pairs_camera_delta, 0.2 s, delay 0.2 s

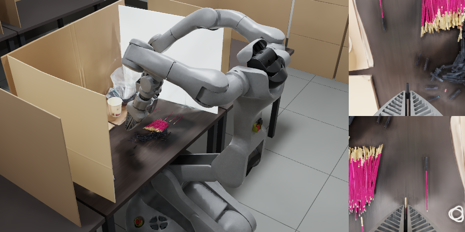R -123 -27 2149, -4 85 52, -79 -35 51, 1. L -220 57 1998, -38 61 70, 65 71 -27, 3. Camera 1230, 0 -83 -56

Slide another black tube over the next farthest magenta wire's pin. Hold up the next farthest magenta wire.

R: position x=-27 y=+18 z=-17 rotation rx=-1.4 ry=-1.8 rz=+0.0 grip=-1 | L: position x=+13 y=-14 z=+40 rotation rx=+5.5 ry=-6.6 rz=+5.5 grip=-3
